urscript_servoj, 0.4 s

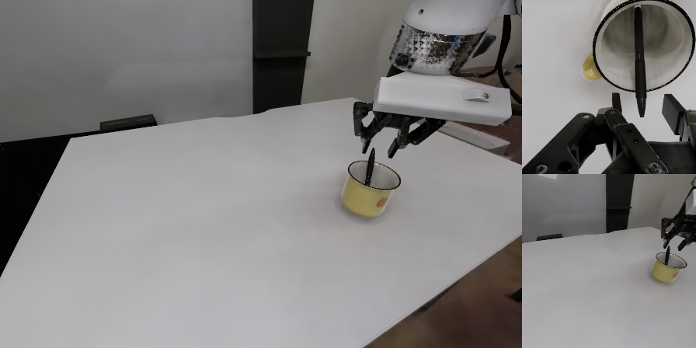R joints -18 14 11 -146 -56 166 91, 476 -37 122, 18 -19 -97, 71 70 0, 46. Camera 257 348 333, 70 -38 -60, -46 -89 2
servoj([-0.3214, 0.2450, 0.1887, -2.5397, -0.9766, 2.8938, 1.5960])
rq_move(123)

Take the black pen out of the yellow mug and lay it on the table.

servoj([-0.3024, 0.2922, 0.1619, -2.5072, -1.0286, 2.9033, 1.6397])
rq_move(148)
